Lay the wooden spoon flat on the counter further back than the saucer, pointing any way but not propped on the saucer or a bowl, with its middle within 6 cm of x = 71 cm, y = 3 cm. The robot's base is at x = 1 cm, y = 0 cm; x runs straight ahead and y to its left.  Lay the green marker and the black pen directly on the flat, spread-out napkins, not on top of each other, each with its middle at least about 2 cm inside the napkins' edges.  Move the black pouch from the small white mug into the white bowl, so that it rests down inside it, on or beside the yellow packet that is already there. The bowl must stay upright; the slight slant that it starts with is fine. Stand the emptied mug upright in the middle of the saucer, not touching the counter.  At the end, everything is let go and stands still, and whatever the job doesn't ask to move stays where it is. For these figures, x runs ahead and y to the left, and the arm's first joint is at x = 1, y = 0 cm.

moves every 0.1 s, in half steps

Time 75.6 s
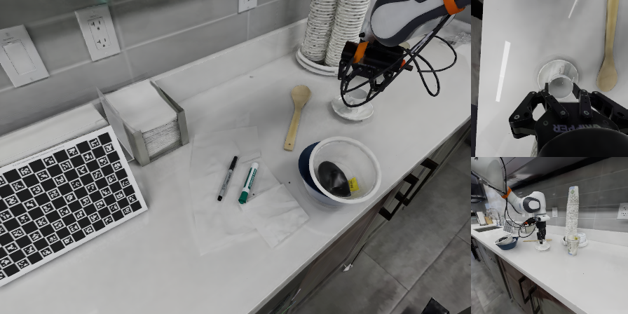C548 R590638432499600500412499548062e640518339

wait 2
R499508498
R498514501
R498516501
R498518501
R497516503500498500520
R497514505502498501520
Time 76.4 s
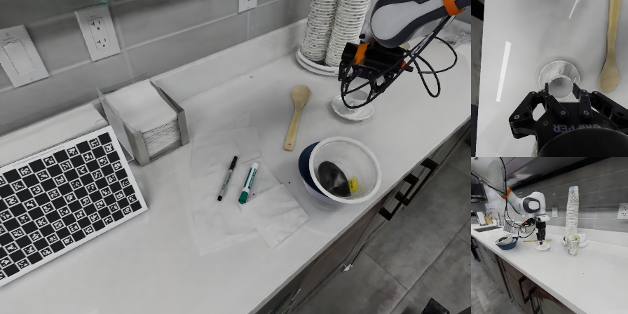C548 R590639432500600499412500548065e640518339

R495512505502500501520
R495512505502500501514
R495490505502500501505
R495468505
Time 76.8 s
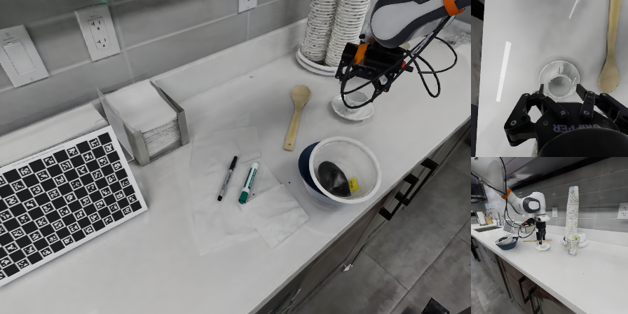C548 R590639432500600500412500547082e640517338

R501424498
R509382487
R524376467
R536386451
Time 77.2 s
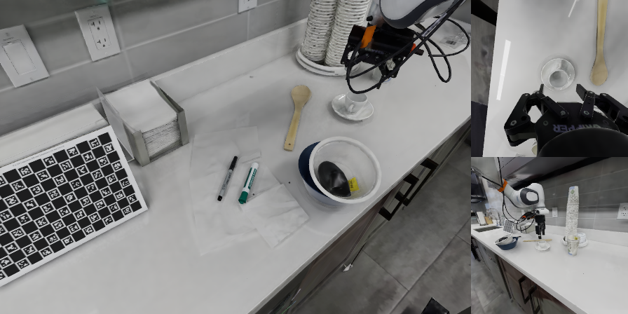C548 R591625431500600502412499548082e643513333

R539420444
R536452443
R523480454495498503500
R511494466495498503500
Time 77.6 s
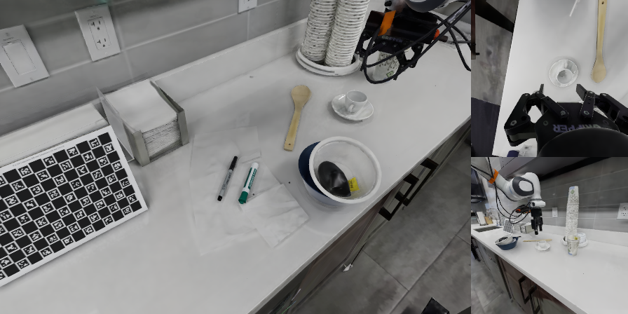C548 R596617426501600502412500548082e646508325

R502500479495498503500
R498500484495498505500
R497498488495498505500
R495498489495498505500
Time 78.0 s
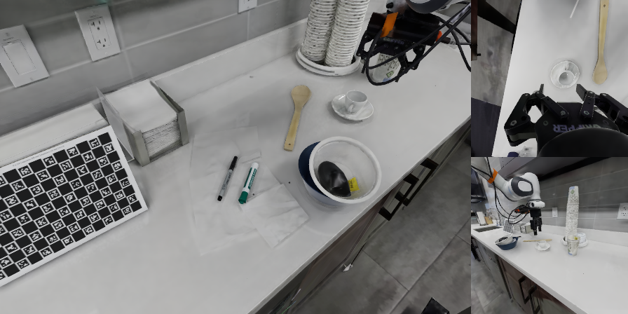C548 R597617424501600501412500547082e646507324

R498496492
R500496494
R501496496
hold
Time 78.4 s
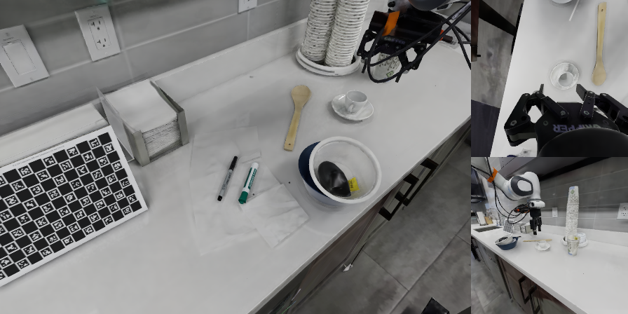C548 R596617424499600500412499547082e647507324

hold
hold
hold
hold
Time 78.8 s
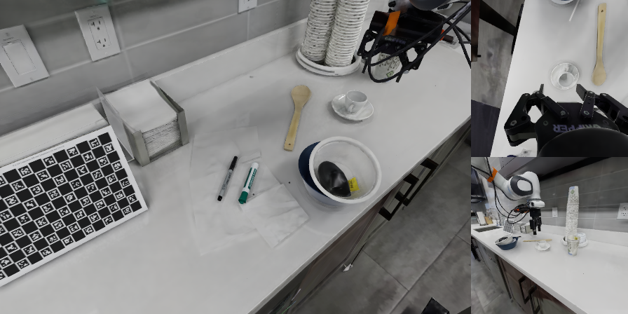C548 R597617423499600500412499547082e647507324

hold
hold
hold
hold
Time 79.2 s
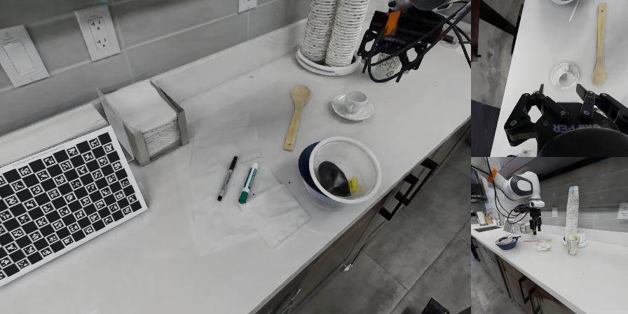C548 R597617423499600500412499547082e647507324

hold
hold
hold
hold
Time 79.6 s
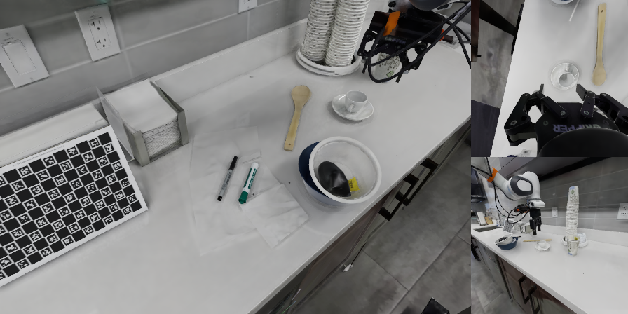C548 R597617423499600500412499547082e647507324

done
